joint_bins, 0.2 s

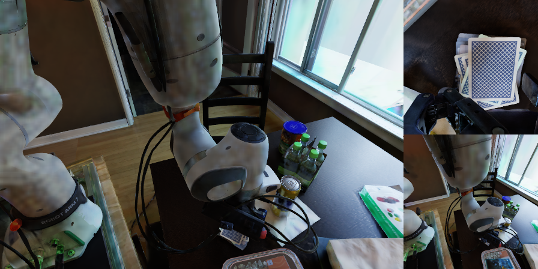R joints -40 28 7 -144 -24 172 -38, 394 -204 34, 1 0 -100, -49 87 -1, 75. Camera 155 -425 624, 39 67 -63, 85 -53 -3

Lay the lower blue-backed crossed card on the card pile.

133 118 136 125 131 119 128 217
